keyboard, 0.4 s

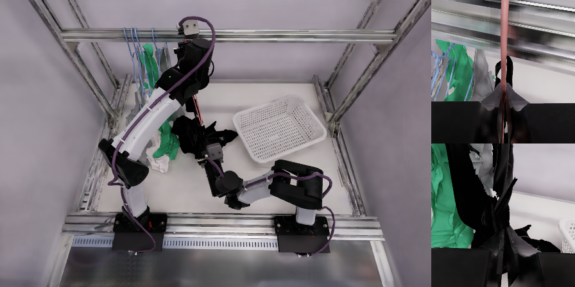R -48 730 423, -28 -21 94, 96 -2 28, 4. L -101 535 629, -27 21 94, 96 3 27, 4. Camera 957, -1 87 50, 100 1 0

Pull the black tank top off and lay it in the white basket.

R> d1 x4 L> a1 f1 x4
